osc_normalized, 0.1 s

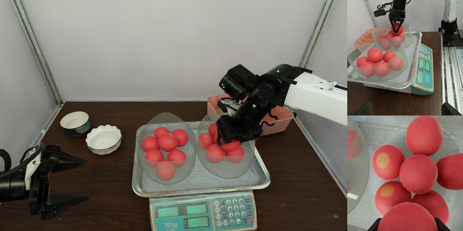R 284 -150 195, 25 20 -95, 27 -95 -13, 55. L 115 206 253, 31 -90 -30, -95 -28 -13, 79. Camera -162 14 657, 77 -1 -64, -1 -100 0

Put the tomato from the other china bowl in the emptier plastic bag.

[-0.001, 0.002, -0.007, 0.003, -0.007, -0.005, -0.13, 0.000, 0.000, 0.000, 0.000, 0.000, 0.000, -0.69]
